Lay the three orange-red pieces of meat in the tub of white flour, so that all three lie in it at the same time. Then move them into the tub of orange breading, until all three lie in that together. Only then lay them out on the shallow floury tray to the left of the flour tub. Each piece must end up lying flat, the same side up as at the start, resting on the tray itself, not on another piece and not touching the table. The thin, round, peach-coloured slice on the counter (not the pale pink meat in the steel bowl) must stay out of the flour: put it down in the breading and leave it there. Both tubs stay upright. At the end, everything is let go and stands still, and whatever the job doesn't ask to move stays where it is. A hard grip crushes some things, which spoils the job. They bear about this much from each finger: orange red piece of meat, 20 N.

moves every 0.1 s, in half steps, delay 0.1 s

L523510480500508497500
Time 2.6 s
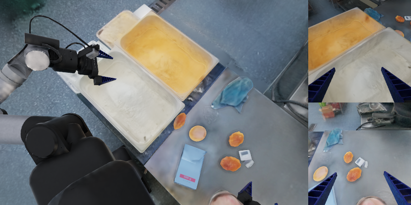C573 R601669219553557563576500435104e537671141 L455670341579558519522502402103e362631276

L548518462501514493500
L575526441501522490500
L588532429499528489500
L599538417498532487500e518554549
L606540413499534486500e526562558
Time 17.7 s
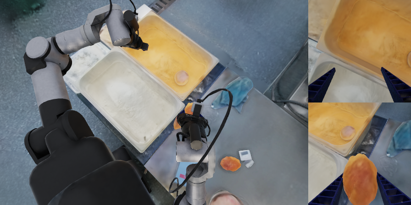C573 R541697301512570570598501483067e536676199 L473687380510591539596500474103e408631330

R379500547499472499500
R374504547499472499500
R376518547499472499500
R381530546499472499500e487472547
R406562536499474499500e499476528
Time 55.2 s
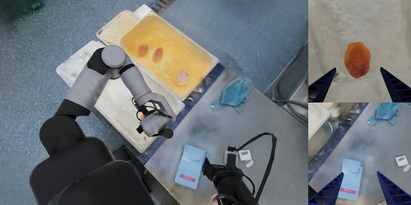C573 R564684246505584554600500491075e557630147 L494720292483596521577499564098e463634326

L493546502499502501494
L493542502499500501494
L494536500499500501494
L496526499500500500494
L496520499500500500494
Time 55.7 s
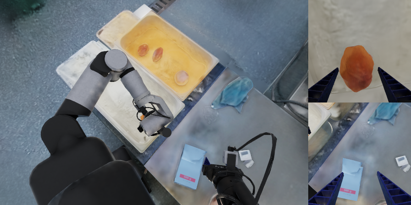C573 R564684246505584554600500491075e557630147 L493730293483596521577500564088e463639326

L497512497499502501494
L499504499499502501494
L500502497500500500494
L500502497500500500494
L500502497500500500494
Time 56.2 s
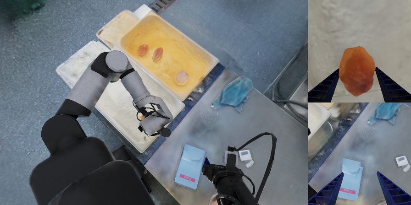C573 R564684246505584554600500491075e557630147 L492732293483596521577500564077e462640326

L500502497500500500494
L499500499500500500494
L499500499500500500494
L499500499500500500494
L499500499500500500507
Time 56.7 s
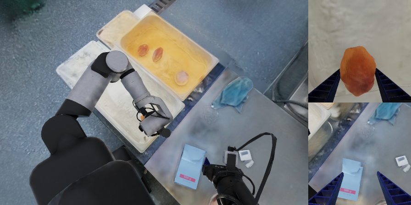C573 R564684246505584554600500491075e557630147 L492732293483596521577500564072e463640326

hold
L500472506
L502442510
L517412532501516499500
L521398549500530497500
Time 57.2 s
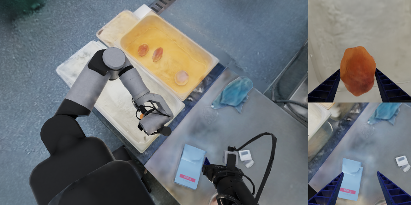C573 R564684246505584554600500491075e557630147 L492724294482596521579501562071e461635327

L529396572501534496500
L531398588500538497500
L538422610500538497500
L540444625501536496500
L539468630501534496500
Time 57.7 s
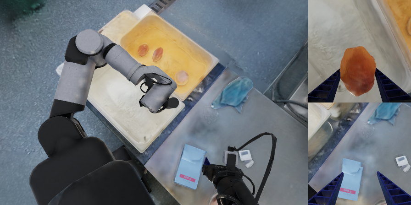C573 R564684246505584554600500491075e557630147 L499702316491596525596502529071e449621331

L543480634501536496500
L536492636499534499500
L535496637499534499500
L535506637501534499500e511532502
L538516634501534499500e530542497
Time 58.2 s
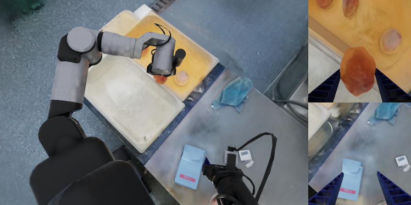C573 R564684246505584554600500491075e557630147 L508698348500597526600501494071e444620332

L529550608497534497500
L523576591500532497500
L508592548500528500500
L498594514499524501500
L496582502499516501500
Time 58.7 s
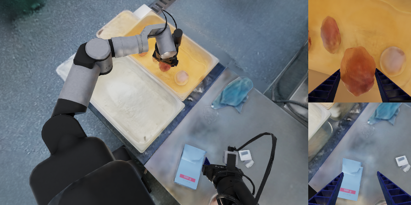C573 R564684246505584554600500491075e557630147 L515716372511597524591500458071e452633331

L497570500500506500500
L499548504
L497536503
L502514504
L499504501
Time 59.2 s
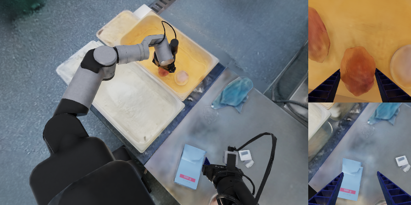C573 R564684246505584554600500491075e557630147 L515730372512597523588500453071e454641329

hold
hold
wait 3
L500496503500500500514
L500492503500500500512
L498468509500500500506
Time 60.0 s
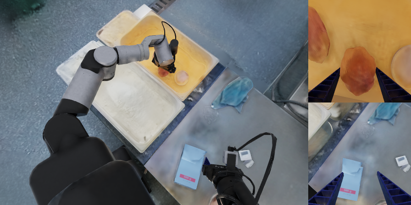C573 R564684246505584554600500491075e557630147 L515730372512597523588501453077e454641329

L495446514
L482438546510494492500
L467444572519486488500
L460464577522486490500
L464484567521490492500
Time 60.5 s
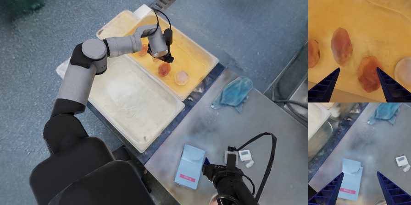C573 R564684246505584554600500491075e557630147 L509718385515593533591500460083e446634332

L470498554514492494500
L473504545511492497500
L486502525507496498500
L493502507e492510500
Le496510499
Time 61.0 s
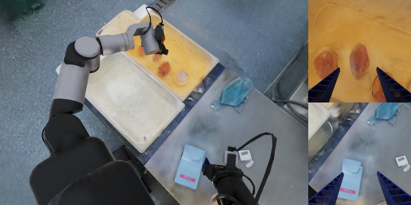C573 R564684246505584554600500491075e557630147 L503717396516588544594500465083e440634333

L503502494
hold
hold
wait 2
L503514506500500500495
L506532508500500500495
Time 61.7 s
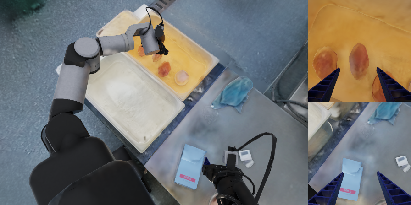C573 R564684246505584554600500491075e557630147 L503717396516588544594500465082e440635333

L507544507500500500494
L503548508500498500494
L500542508500498500494
L500538508500500500494
L500528506500500500494
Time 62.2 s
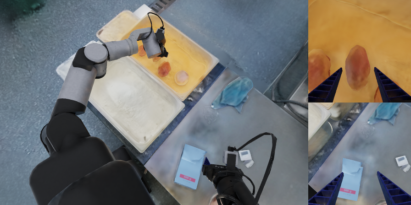C573 R564684246505584554600500491075e557630147 L505727398517588544594500465071e445641332

L499522501500500500494
L501510501500500500494
L500506500499500501494
L501502499500500500494
L503500497500500500494
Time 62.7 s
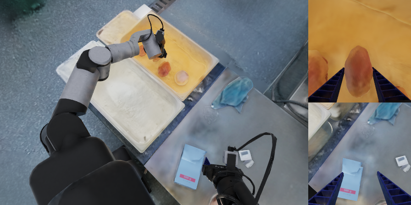C573 R564684246505584554600500491075e557630147 L505731399516588544594500466061e447644331

L501500499500502500494
L500500500500500500494
L500500500500500500494
L500500500500500500494
L500500500500500500495
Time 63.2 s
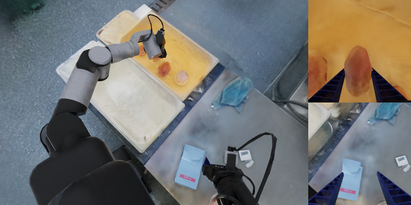C573 R564684246505584554600500491075e557630147 L505730399516588544594500466055e447644331

L500500500500500500507
L499470499
L496440499
L489406501501492499500
L483390495501482499500
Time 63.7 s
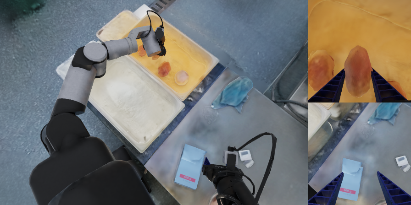C573 R564684246505584554600500491075e557630147 L503722399515589544595500467055e443638332

L454390491501480499500
L428398484501478499500
L394432480500476500500
L385460472500478500500e396458490
L365486470500476503500e397460480
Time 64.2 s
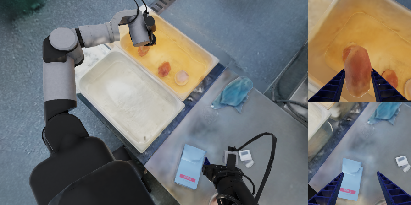C573 R564684246505584554600500491075e557630147 L484699395506588547599499490055e425622333

L368496470500476500500
L365502470499476501500
L364502471499476501500
L361504472500476503500
L361504472500476503500
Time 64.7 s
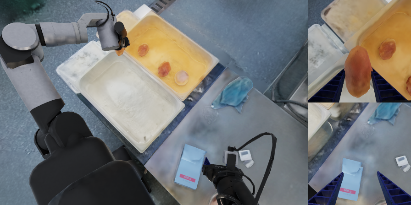C573 R564684246505584554600500491075e557630147 L448697389495588547599499514055e403607324

L363504470499476501500
L361502472499474501500
L360504470499474501500e496438453
L360504470499474501500e507444460
L357514473499474504500
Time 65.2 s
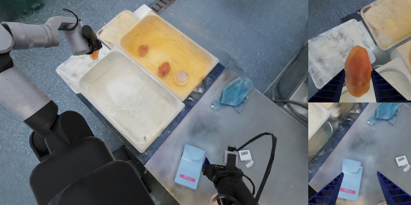C573 R564684246505584554600500491075e557630147 L412698382484588544593498536055e396592312

L361526472500474503500
L370548474499472501500
L377566478499472501500
L404592481499474501500
L421606483500476503500
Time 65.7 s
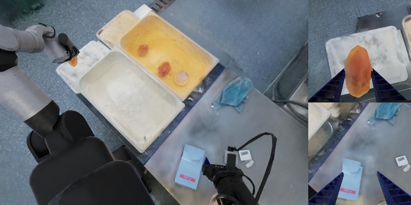C573 R564684246505584554600500491075e557630147 L380710376473588539581499559055e396593312

L445604486499480501500
L451592488497482503500
L467574497499488501500
L476562497
L484546499
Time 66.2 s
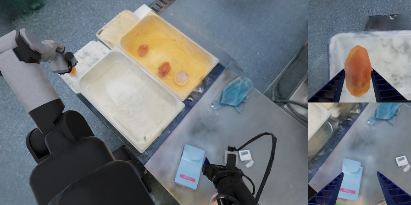C573 R564684246505584554600500491075e557630147 L369733373467589533571500571055e397610322

L491536498
L494518500
L496504499
L496498499
L497500500
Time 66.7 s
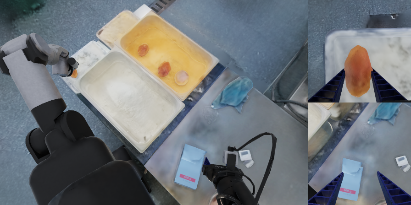C573 R564684246505584554600500491075e557630147 L367741373467589533571500571055e398616324

hold
L497496500500498500539
L499494499500498500539
L504466501501500501525
L511444502500502500506
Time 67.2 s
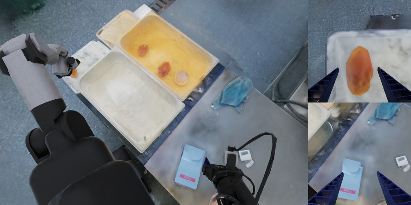C573 R564684246505584554600500491075e557630147 L366739372466588533570500571090e397614323

L530416511501514499500
L546398515501526499500
L563388517500532497500
L575386519500534497500e522410455
L596402525501534499500e528428463
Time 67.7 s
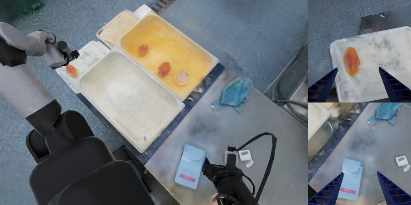C573 R564684246505584554600500491075e557630147 L376714375474588539583500556093e396596315

L612420528501536501500
L630450532499536499500
L638466538500536497500
L645484539503538497500
L644494541501538499500
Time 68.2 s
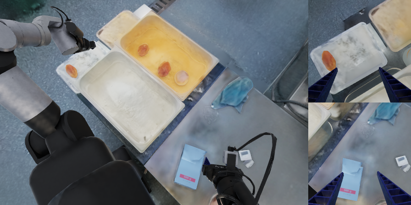C573 R564684246505584554600500491075e557630147 L403699383486589544596501529093e399587310

L644500538500536497500e515538540
L644496541501534496500e518548543
L638500538500536500500
L641498538501536499500
L644498538501534496500
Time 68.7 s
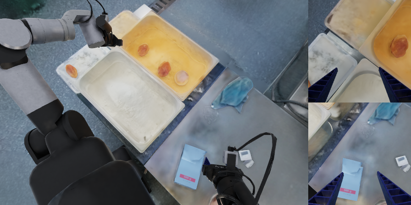C573 R564684246505584554600500491075e557630147 L443699393503589546600502491093e403602322

L644500541501534496500
L632518536500532497500
L619532532500530497500
L583552521500524497500
L552564514500520497500e538570505
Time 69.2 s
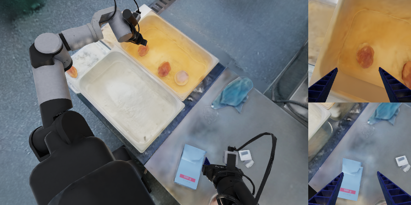C573 R564684246505584554600500491075e557630147 L475705402518588543592501460093e414630332

L520564507499516499500e520556499
L507554501497512497500
L499528501
L501508499
hold
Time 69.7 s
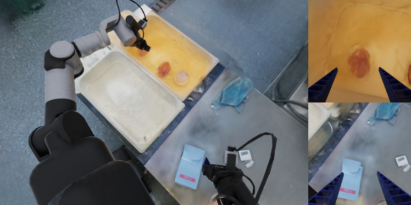C573 R564684246505584554600500491075e557630147 L480717403523588540586500449093e419640332

hold
L504516504501500499495
L506532508501500499495
L505546507499500501494
L505544510500498500494
L508536510501498499494
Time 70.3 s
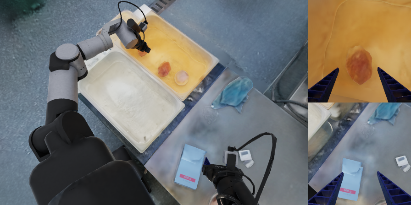C573 R564684246505584554600500491075e557630147 L481724405523588541586500450086e422644332

L505532507500500500494
L506524505500500500494
L504516504500500500494
L503506503500502500494
L504500501500500500494
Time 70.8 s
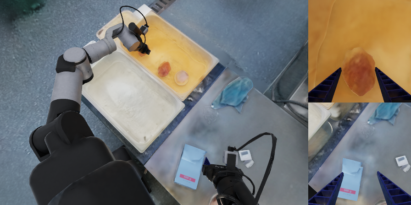C573 R564684246505584554600500491075e557630147 L481731406523588541587500450075e426649331

L504500501500500500494
L503500500500500500494
L501500499500500500494
L501500499500500500494
L500500500500500500494
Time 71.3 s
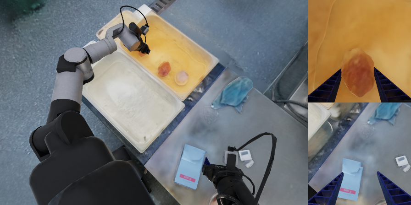C573 R564684246505584554600500491075e557630147 L482731407523588541587500450068e426649331

L500500500500500500495
L500500500500500500507
L497468500
L494438500
L486404504501484499500
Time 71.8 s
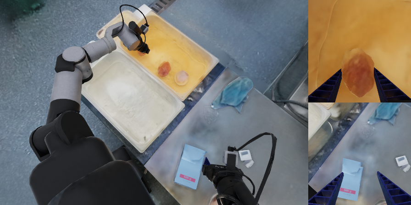C573 R564684246505584554600500491075e557630147 L481727406523588541587501450066e424646332

L477388498501468499500
L446388500501462499500
L422398497501460499500
L384436494501458501500
L369466492500458500500
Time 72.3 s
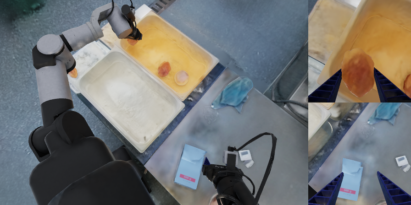C573 R564684246505584554600500491075e557630147 L466701406509588547598499482066e413629332

L358490493499458501500e445432472
L360498494500458503500e465424471
L358514493500456503500
L354522495500456503500
L359548491499456504500
